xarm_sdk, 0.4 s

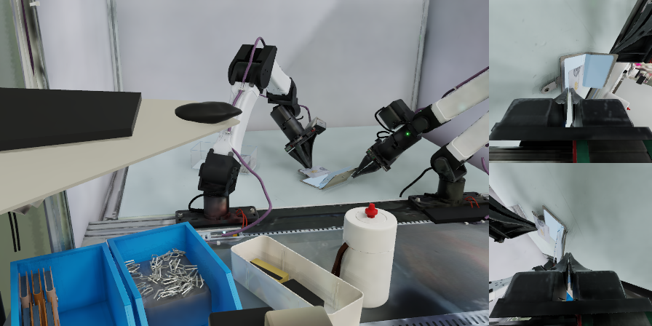R 156 -111 44, 45 53 -72, -47 -54 -69, 0. L 254 2 42, -40 -55 -73, -63 -41 65, 3. Camera -1033 393 534, 93 -14 -35, -15 -99 0
right.set_servo_cartesian([155.7, -110.8, 43.8, -136.0, 0.5, -40.7])
right.set_gripper_position(0)
left.set_servo_cartesian([253.7, 1.9, 41.8, 138.2, -10.4, -47.7])
left.set_gripper_position(32)

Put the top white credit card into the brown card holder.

right.set_servo_cartesian([155.7, -110.9, 43.7, -136.0, 0.4, -40.7])
left.set_servo_cartesian([256.8, -8.0, 44.7, 136.3, -12.2, -47.3])
left.set_gripper_position(0)
